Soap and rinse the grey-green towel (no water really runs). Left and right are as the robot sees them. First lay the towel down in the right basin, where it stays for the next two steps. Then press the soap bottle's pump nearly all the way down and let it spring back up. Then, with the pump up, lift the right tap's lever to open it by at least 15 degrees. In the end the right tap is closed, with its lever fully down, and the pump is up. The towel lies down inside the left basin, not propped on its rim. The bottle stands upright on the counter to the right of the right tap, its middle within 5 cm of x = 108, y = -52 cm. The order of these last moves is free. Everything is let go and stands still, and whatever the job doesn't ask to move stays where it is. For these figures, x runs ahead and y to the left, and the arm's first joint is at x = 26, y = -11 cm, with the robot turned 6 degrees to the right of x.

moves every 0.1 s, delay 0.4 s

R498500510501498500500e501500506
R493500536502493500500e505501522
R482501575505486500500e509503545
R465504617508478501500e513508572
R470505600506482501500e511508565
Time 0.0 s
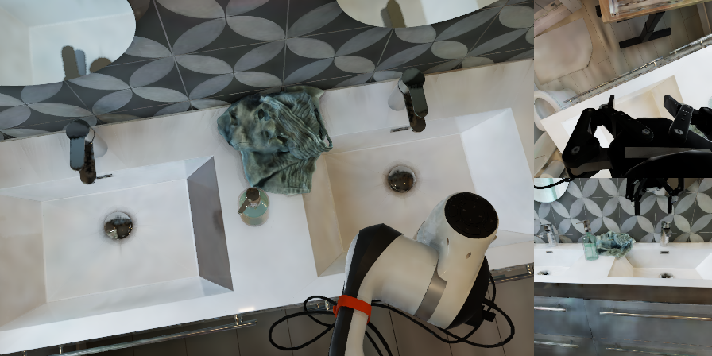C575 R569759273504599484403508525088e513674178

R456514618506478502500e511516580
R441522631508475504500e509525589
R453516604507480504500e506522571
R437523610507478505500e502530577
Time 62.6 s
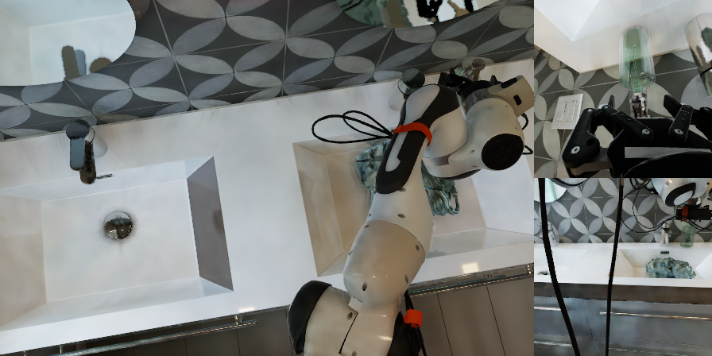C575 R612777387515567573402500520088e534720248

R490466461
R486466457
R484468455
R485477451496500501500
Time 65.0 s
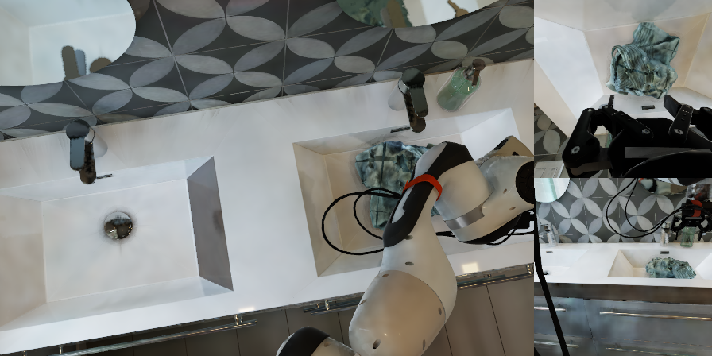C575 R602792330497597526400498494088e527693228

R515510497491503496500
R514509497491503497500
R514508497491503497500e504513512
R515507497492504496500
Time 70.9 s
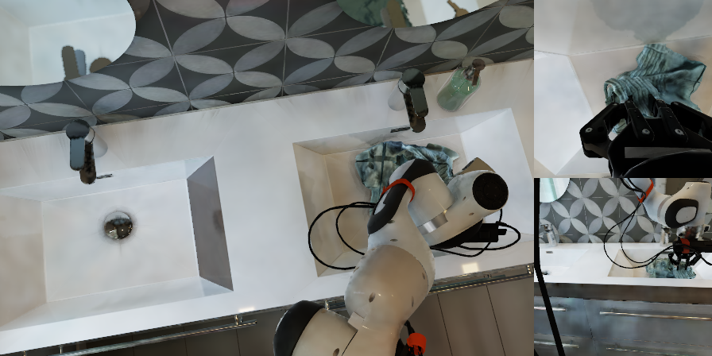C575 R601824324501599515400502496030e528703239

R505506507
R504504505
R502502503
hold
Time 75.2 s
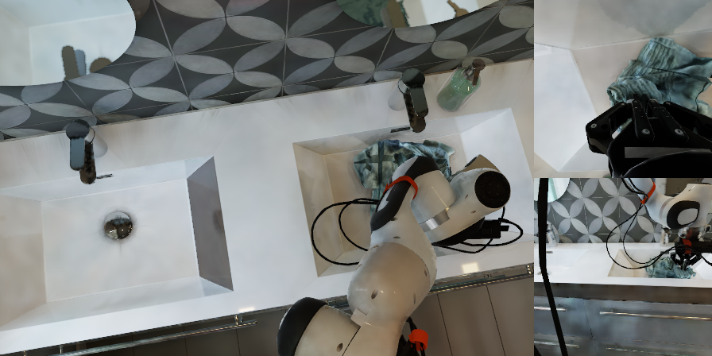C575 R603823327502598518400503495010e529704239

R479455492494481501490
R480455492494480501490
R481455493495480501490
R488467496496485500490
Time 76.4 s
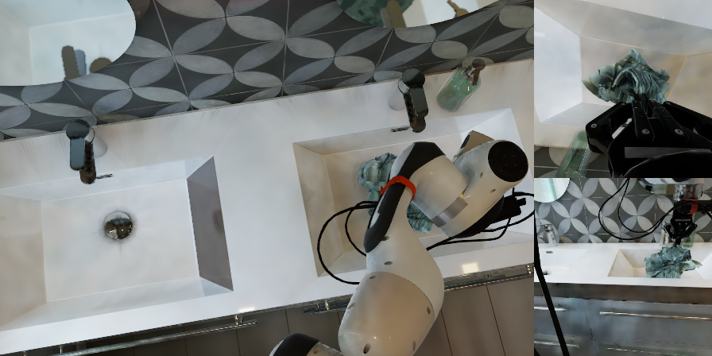C575 R592793323497600509406500466010e524691227

R503500503
R503502502
R502502502
R502502501
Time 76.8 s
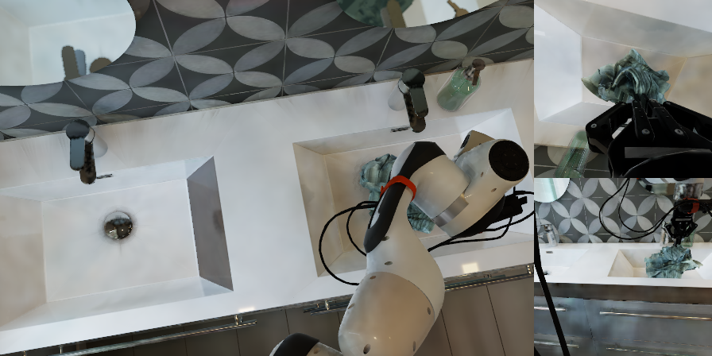C575 R592793323497600509406500465010e524691227

hold
hold
hold
hold
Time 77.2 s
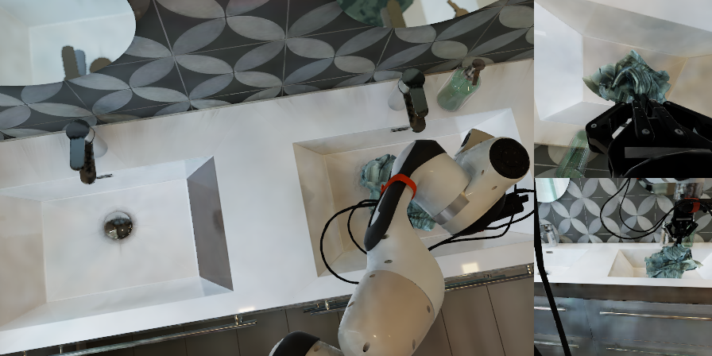C575 R593793324497600508407501464010e524692227

hold
hold
hold
hold
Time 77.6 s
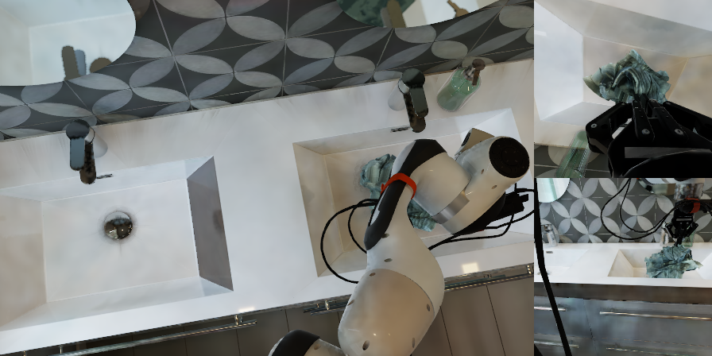C575 R593793324498600508407501464010e524692228

hold
R485492498
R473485495
R461478493
R452473489
R448471485
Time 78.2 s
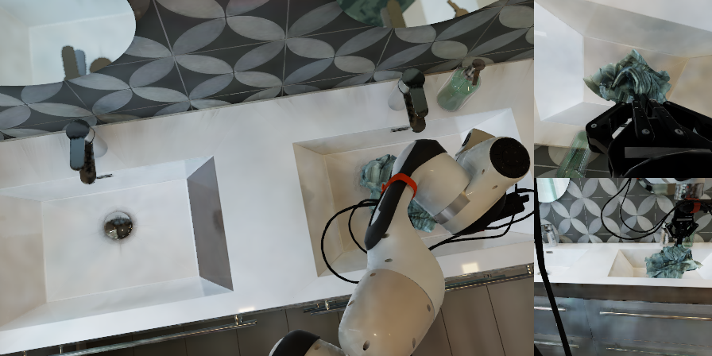C575 R593793324498600508407501465010e524692227

R448472481
R449473479
R449475479
R450476479
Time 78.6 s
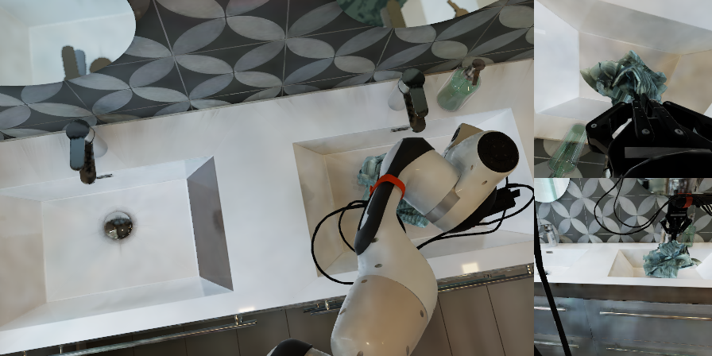C575 R585788324498600508407501463010e522689224

R449476480500501501490
R448476480
R449477481
R448479481
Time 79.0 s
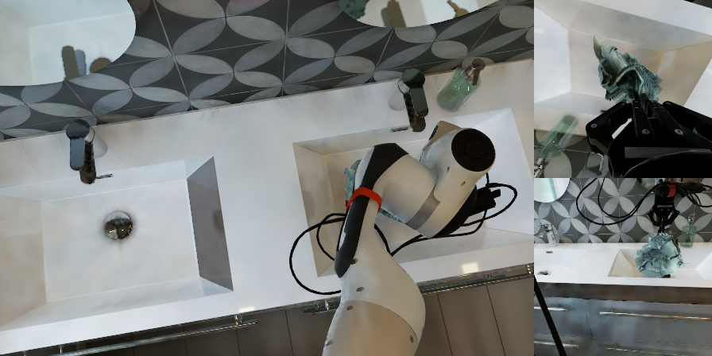C575 R573780322498600508407501463010e518683215

R447481481
R447482481
R446484482
R446486482501500501490
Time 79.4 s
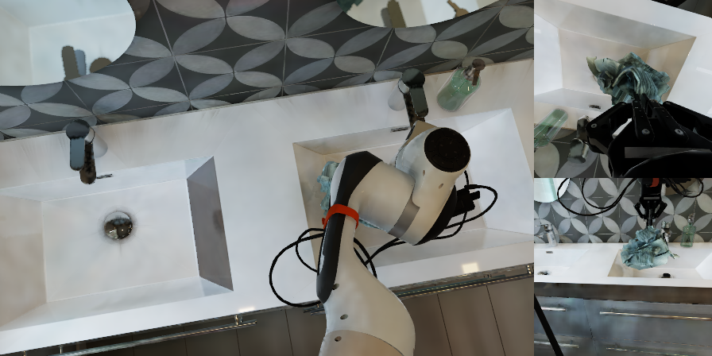C575 R560772319498600507407500463010e516679206

R447488482
R447491482
R446493482
R447494482
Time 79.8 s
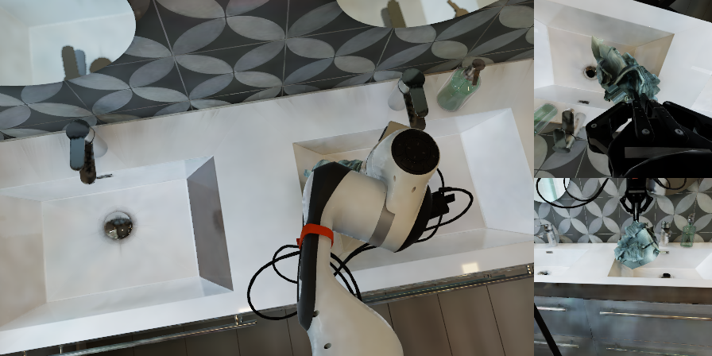C575 R546767316497600507407500463010e516677198

R446497482
R447498482
R448500482
R448501482
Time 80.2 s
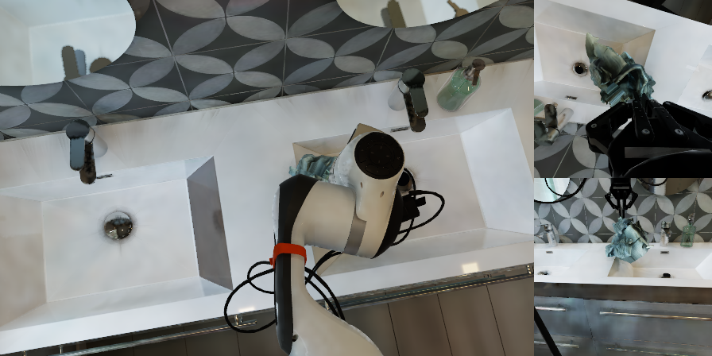C575 R532763314497600507408500462009e515675192

R448501483
R448501483501500499491
R448501484
R449502484
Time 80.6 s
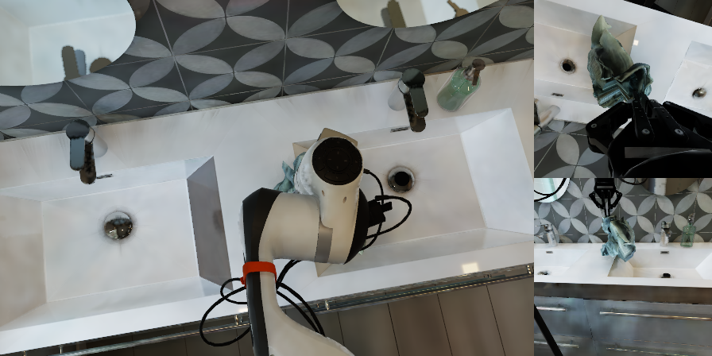C575 R517762311496600507408499462009e514675188

R450502485
R451502485
R450502485
R451503485
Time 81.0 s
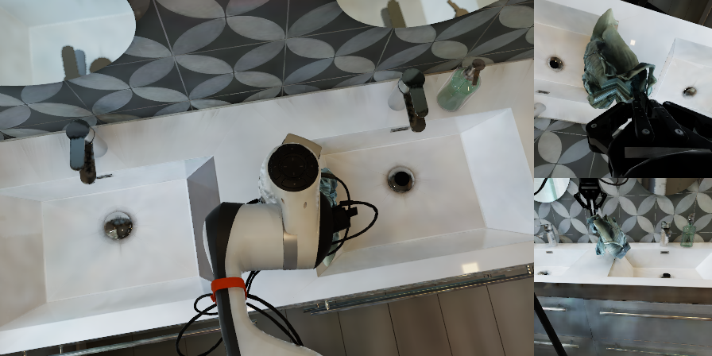C575 R502762308496600507408499461009e513674186

R450503485
R451503486
R451503486502501500491
R451503487
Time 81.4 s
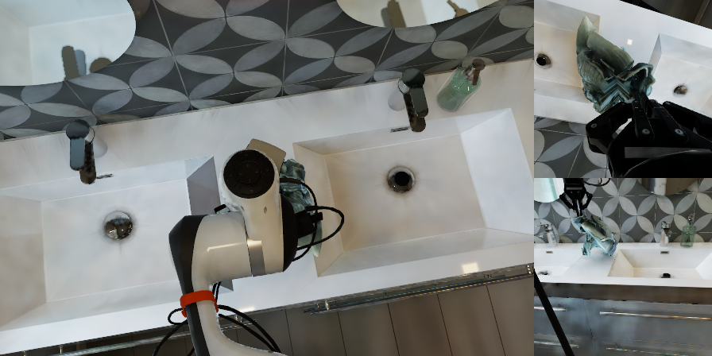C575 R488762305497600506408499461009e511674185

R450503488
R450503490
R449504492
R448504494502501501491
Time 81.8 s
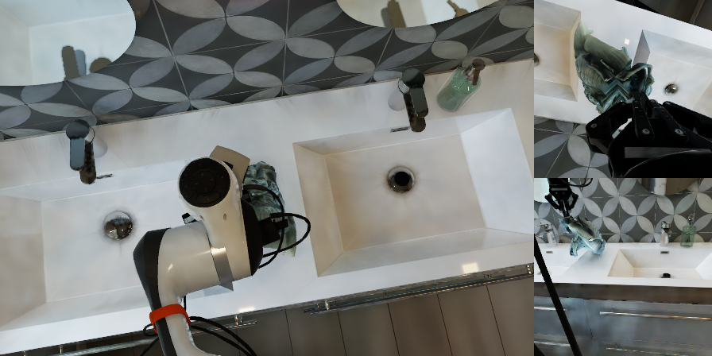C575 R473762302497600506408500460009e510674184

R447504497
R446506498
R445507499
R445508500
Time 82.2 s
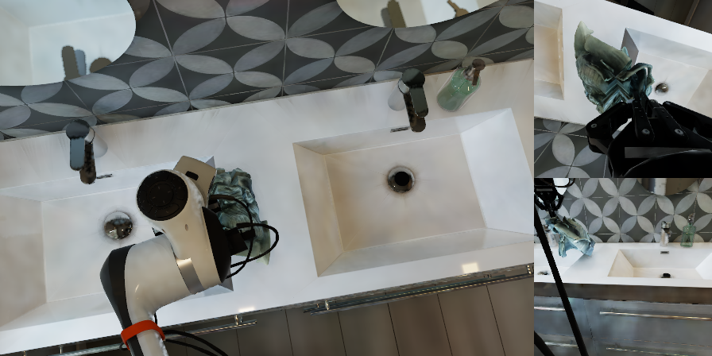C575 R460762297498600507408500460009e508674184

R445510501501501501491
R445511502
R446512503
R446514504
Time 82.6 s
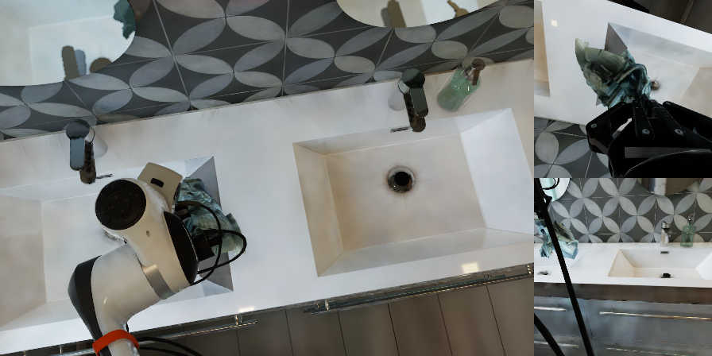C575 R446762295497600507409500460009e505674187

R446516505
R447517505502501500491
R447518506
R446520506
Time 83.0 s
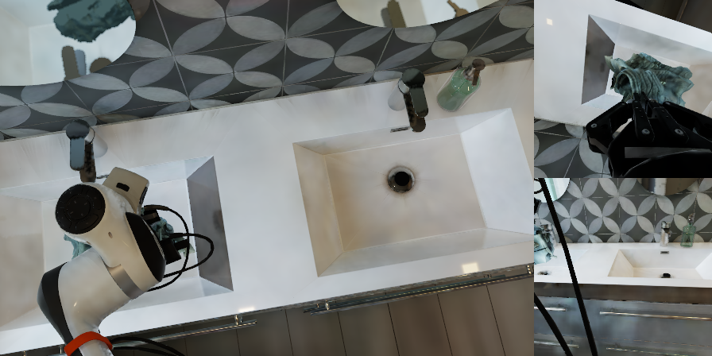C575 R432765293497600506409500459009e501676192

R446520507
R446522507
R446523507502500501491
R447523508
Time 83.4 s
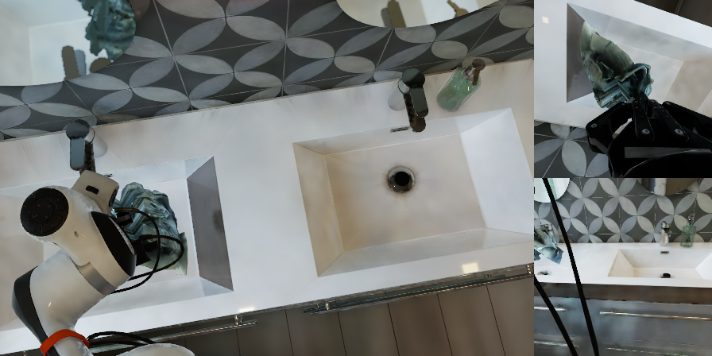C575 R418769293497600506409500459009e495678198

R449527508
R452531509
R455532508
R474537509
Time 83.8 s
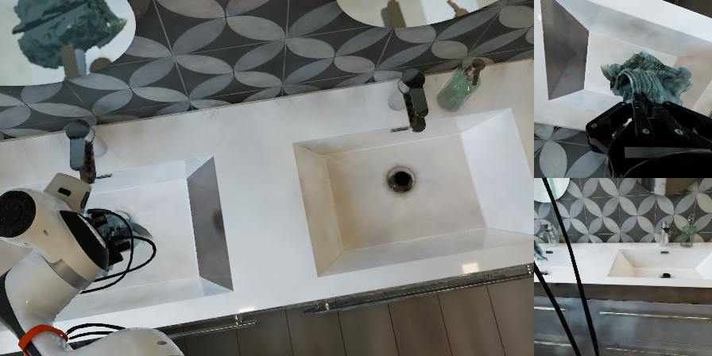C575 R405775293497600506409500458009e488682205

R492540509
R507540509
R520539508502500501491
R530540506
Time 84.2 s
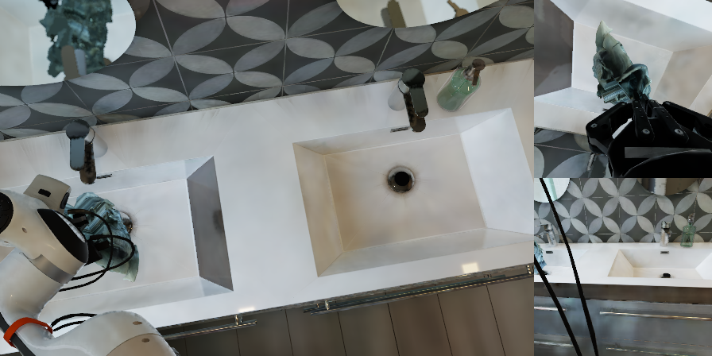C575 R394783294497600506409500458009e482686211

R534539503
R537539499
R538538494
R539537490
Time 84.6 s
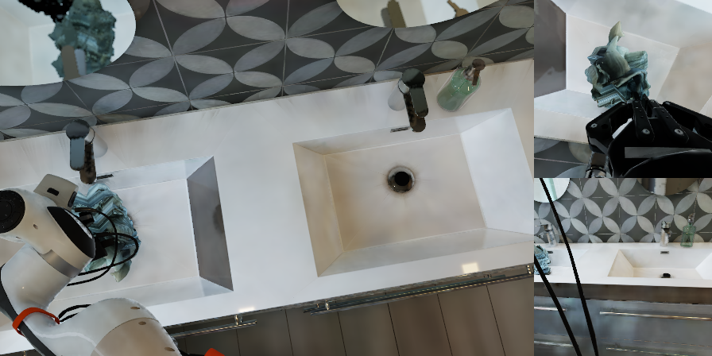C575 R395793298497600506409500459009e480689215

R541537485
R543537483
R543537482
R535533484
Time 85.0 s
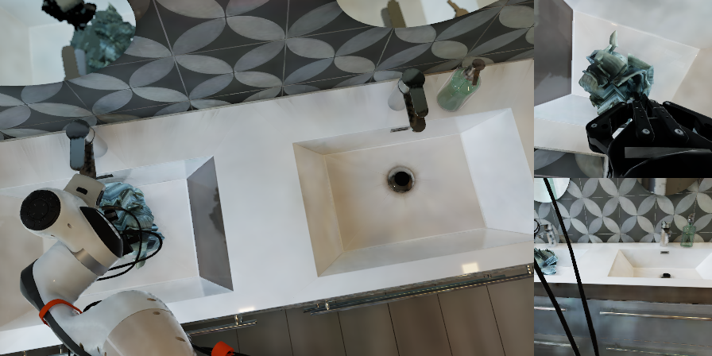C575 R404803300497600507409500459009e482689217

R531531482500499500491
R526529482
R521525485e508498500
R518520487e508497500
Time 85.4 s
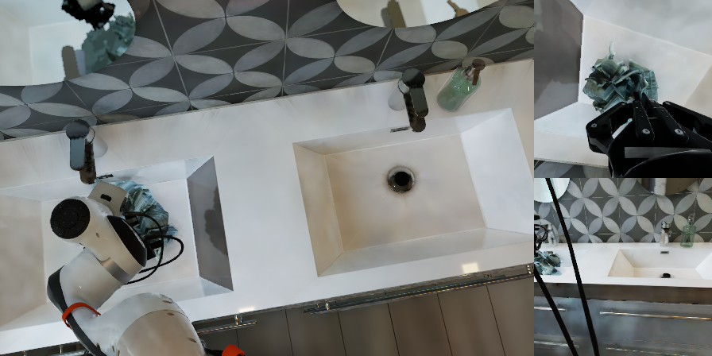C575 R414810299496600508409500458009e485687216

R516518486
R514518485
R512518484
R511518484
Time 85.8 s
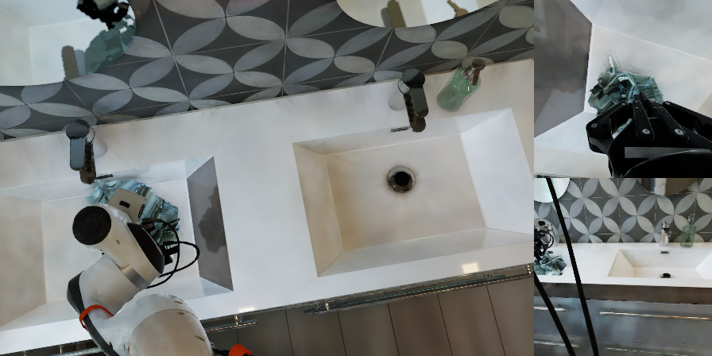C575 R421816297497600507409500458008e486687215

R510517485
R511518486
R509517487
R507516488
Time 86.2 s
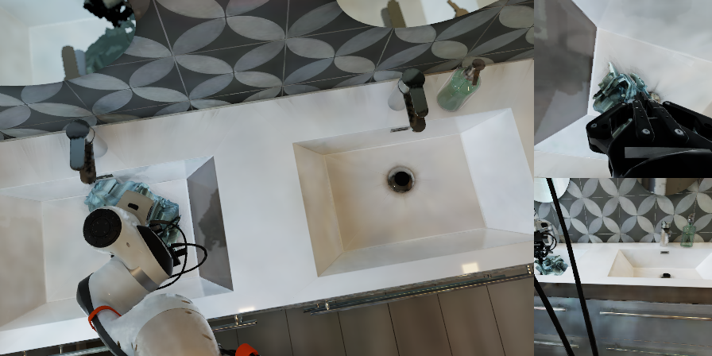C575 R424818297497600508409500459008e488686216

R505514490
R502509493
R501506494
R501504495
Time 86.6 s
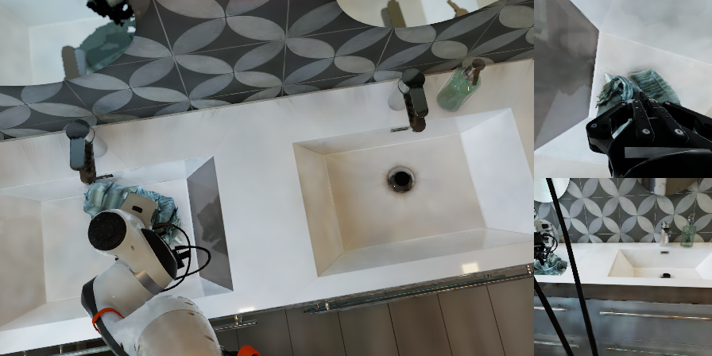C575 R427819295497600507409500459008e488686215

R501502496
R501500498
hold
R501498500
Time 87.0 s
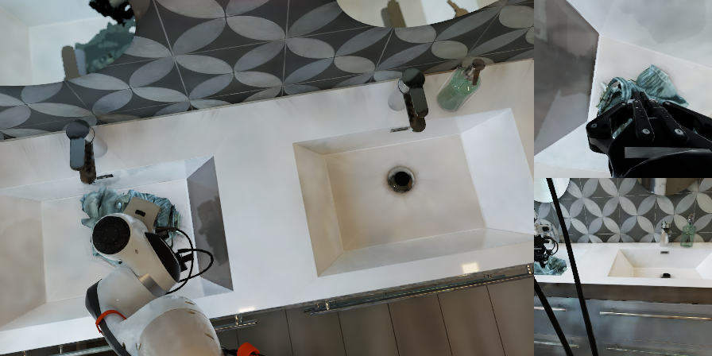C575 R427822294497600507409500458008e488686216

R500498500
R500498500
R500498499
R500498500
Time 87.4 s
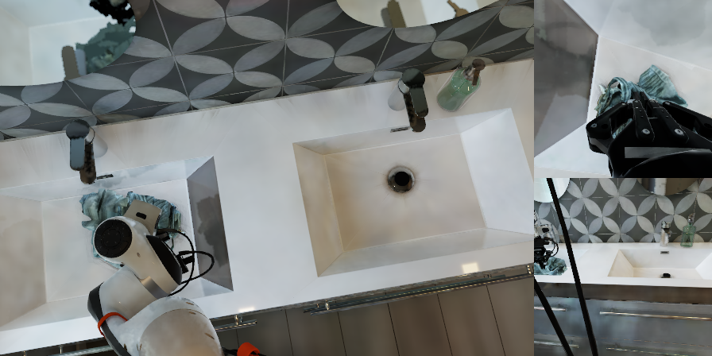C575 R427823293496600508410500457008e488686216

R500498500
hold
hold
hold
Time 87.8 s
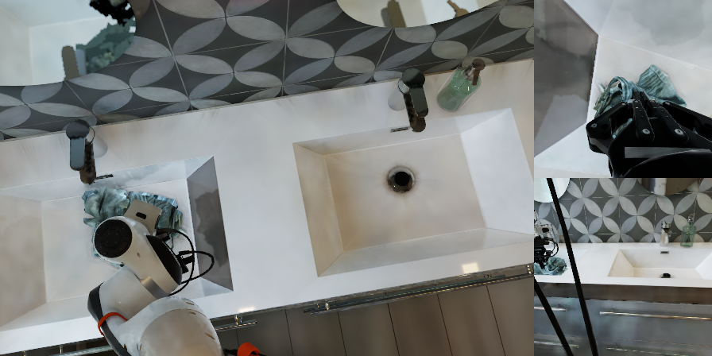C575 R427823293496600508410500457008e488686216

hold
hold
hold
R501496499500500499540
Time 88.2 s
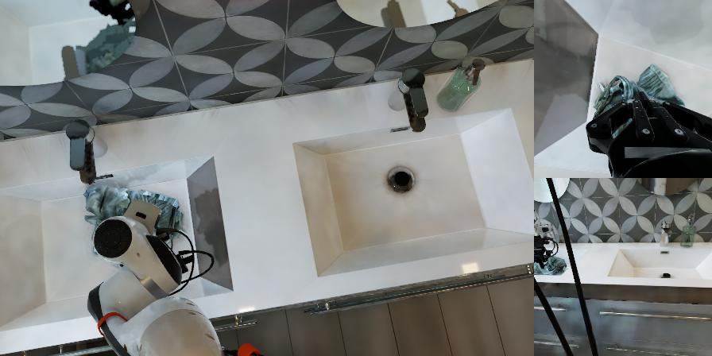C575 R427822293496600508410500457008e488686216

R501491499500500499540
R501487498500500499540
R501485498499500499540
R501477496499500499540
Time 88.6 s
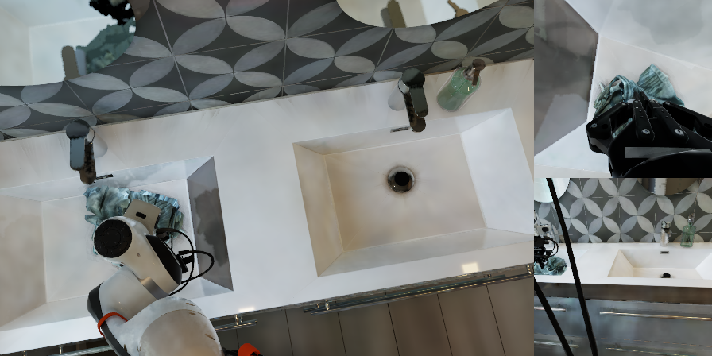C575 R427822293496600508410500457009e488686215

R501470496499500499540
R501462495499500500540
R501456495498500500532
R500453494498500501523
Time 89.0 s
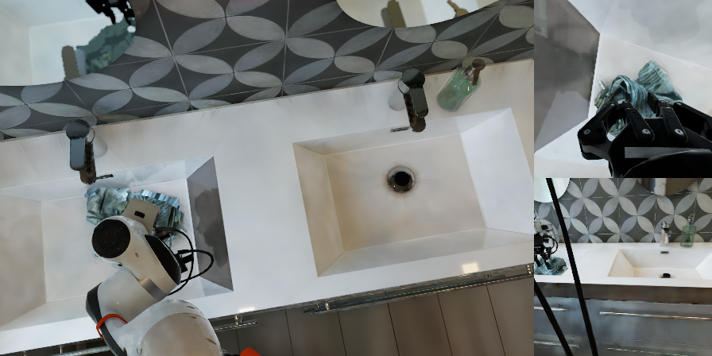C575 R427819294496600509410500457042e489685214

R500452494498500501514
R498452495498500501505
R498453495
R497454496
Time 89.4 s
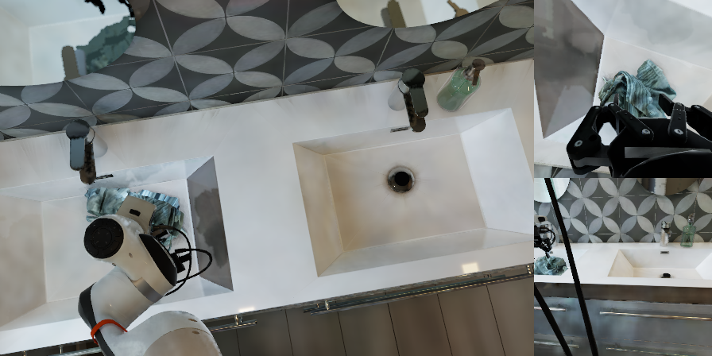C575 R428809293497599510410502457078e492682208

R496454497497501501500
R495454497497501501500
R495453497497500502500
R494453497497500502500
